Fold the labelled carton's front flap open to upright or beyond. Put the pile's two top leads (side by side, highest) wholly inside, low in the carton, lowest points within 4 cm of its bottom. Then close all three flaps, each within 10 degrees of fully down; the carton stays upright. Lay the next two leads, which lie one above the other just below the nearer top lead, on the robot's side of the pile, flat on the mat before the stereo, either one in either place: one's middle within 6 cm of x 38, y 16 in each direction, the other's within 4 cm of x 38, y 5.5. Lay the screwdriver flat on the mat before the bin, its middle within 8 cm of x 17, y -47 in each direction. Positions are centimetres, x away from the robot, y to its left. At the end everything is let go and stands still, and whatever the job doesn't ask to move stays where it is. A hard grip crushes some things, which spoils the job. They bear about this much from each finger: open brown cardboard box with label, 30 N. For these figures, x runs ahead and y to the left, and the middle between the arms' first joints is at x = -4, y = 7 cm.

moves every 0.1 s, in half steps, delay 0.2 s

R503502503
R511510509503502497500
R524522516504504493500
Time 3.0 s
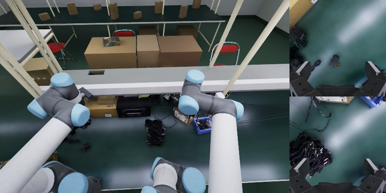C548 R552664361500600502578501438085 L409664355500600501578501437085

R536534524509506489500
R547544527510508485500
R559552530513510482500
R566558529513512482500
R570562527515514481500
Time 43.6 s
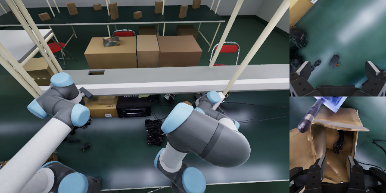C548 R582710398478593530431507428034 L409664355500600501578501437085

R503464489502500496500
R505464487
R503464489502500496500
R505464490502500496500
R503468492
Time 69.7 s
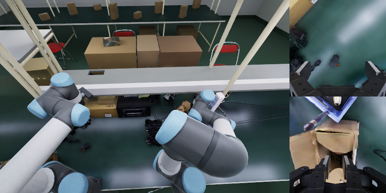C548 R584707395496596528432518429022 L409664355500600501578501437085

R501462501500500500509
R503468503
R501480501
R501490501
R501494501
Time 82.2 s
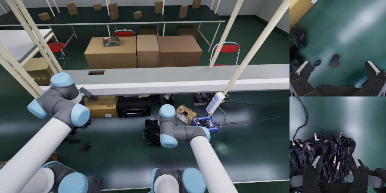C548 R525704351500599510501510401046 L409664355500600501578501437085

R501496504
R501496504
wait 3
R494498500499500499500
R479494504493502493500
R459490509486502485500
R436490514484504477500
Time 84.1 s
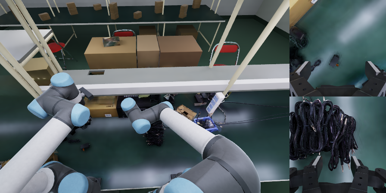C548 R499702355531595500501500400046 L409664355500600501578501437085

R500512500
R501524504
R503532506
R503522503
R506520500
R506522500
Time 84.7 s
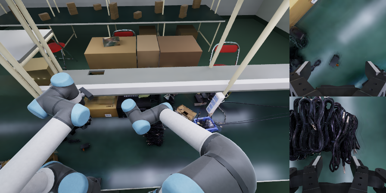C548 R499706356531595501501500400046 L409664355500600501578501437085

R506524500
R506522500
R507520499
R507522499
R506516497
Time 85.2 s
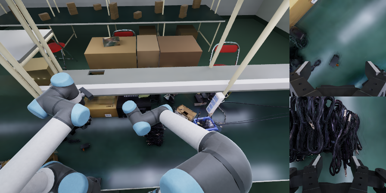C548 R500710356531595501501500400046 L409664355500600501578501437085

R503510497500500500460
R503504497500500500460
R501504499500500500460
R501504499500500500469
R501502499500500500473
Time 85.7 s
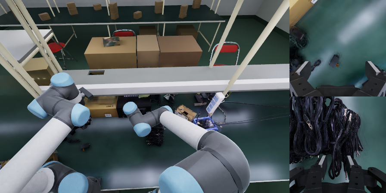C548 R500712356531595501501500400029 L409664355500600501578501437085

R501502499500500500473
R501502499499500499473
hold
hold
hold
hold
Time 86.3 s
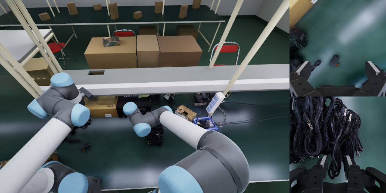C548 R500712356531595501501500400027 L409664355500600501578501437085

R500488497
R497478494
R496476496
R494474497
R496470498
R494470500
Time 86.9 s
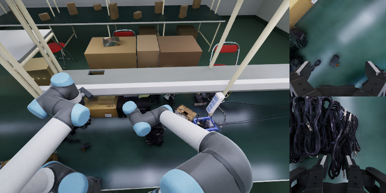C548 R500710355532595500501500400027 L409664355500600501578501437085

R496480501
R496490501
R496494501
R496494501
R497494503
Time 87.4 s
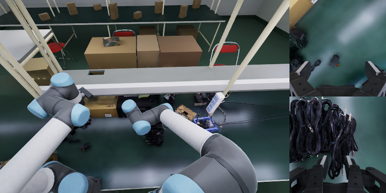C548 R500706355532595500501499400027 L409664355500600501578501437085

R497494503
R499496501
hold
hold
hold
hold
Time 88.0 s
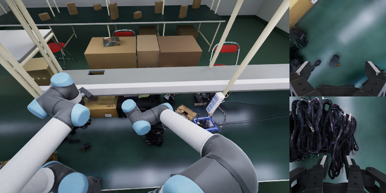C548 R500705355532595500501500400027 L409664355500600501578501437085

R486500500
R475500499
R466502499
R469504499
R468504498
R468504498
R468506498
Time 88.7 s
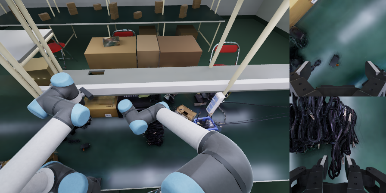C548 R494705355531595501501500400027 L409664355500600501578501437085

R469506499
R470510503499498501490
R472514505
R471518508
R474516508
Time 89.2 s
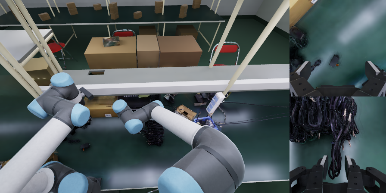C548 R487706355531595501502500400027 L409664355500600501578501437085

R477520511
R481522512
R480526514
R484522512
R484524512
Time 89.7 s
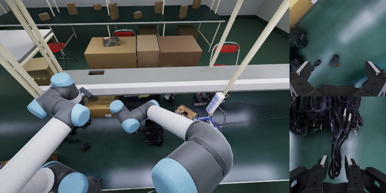C548 R482710357531595500502500400027 L409664355500600501578501437085

R487524515500498500490
R485528517
R490522515
R491524514
R491524517
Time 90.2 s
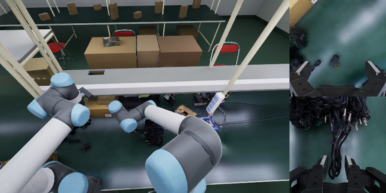C548 R478714360531595501503500400027 L409664355500600501578501437085

R490530518
R493522515
R493524515
R491524517
R491530520500498500490
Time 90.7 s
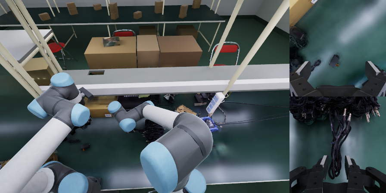C548 R476719364531595501503500400027 L409664355500600501578501437085

R494524517
R494524517
R494524517
R492528518
R495524515
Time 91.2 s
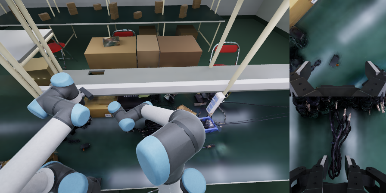C548 R474723367530595501504500400027 L409664355500600501578501437085

R494524517
R492526518
R491530520500498497490
R495524515
R495524513
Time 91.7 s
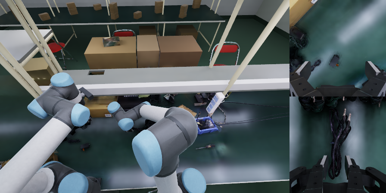C548 R472729370530595501504500400027 L409664355500600501578501437085

R495526513
R495532510
R500530506
R501522501
R503514500500500500514
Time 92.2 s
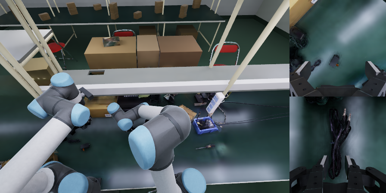C548 R471734373531595501505500400027 L409664355500600501578501437085

R503508500500500500512
R504508499500500500512
R504506499499500499508
R503506497
R501504499
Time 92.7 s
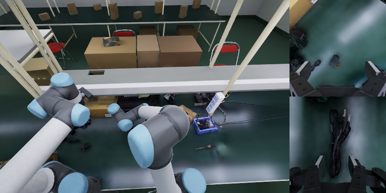C548 R470736373531595502505501400039 L409664355500600501578501437085

hold
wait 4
R500488500
R499476499
R496466498
R496472501
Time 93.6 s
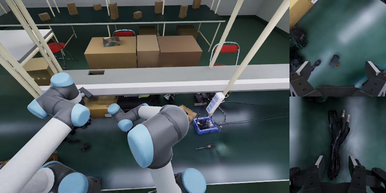C548 R471736373531595501505500400039 L409664355500600501578501437085

R497472500
R500468497
R500462494
R499466496
R499478499
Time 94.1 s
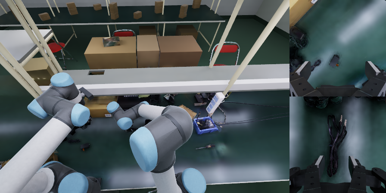C548 R471730372532595501505499400039 L409664355500600501578501437085

R497486500
R496492501
R496492501
R497494503
R497494503
R499496501
R499496501
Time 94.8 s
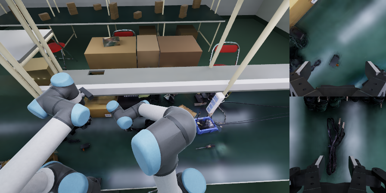C548 R471727372532595501505500400039 L409664355500600501578501437085

hold
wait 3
R512488492
R545458471
R585424444500504500500
R617408420
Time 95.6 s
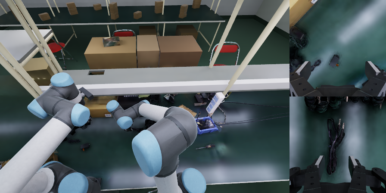C548 R472725371531595501505500400039 L409664355500600501578501437085

R624414407500506500500
R610436410
R574464435
R535488470
R512500492
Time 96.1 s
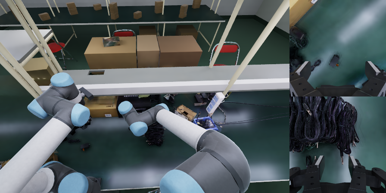C548 R496707353531595501502500400039 L409664355500600501578501437085

R504504499
R504504499
R504504499
R504504499
R503502500
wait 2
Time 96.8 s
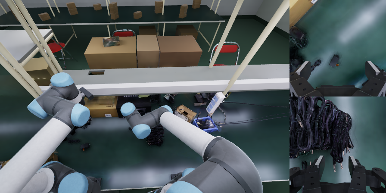C548 R498707351531595501502500400039 L409664355500600501578501437085

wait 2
R501512501
R506524503
R507530504
R504522504
R503520503
R503520500
R504520502
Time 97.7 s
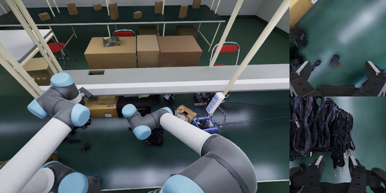C548 R499711351531595500502500400039 L409664355500600501578501437085

R504518502
R504516502
R503516500
R503514500
R501510501500500500461
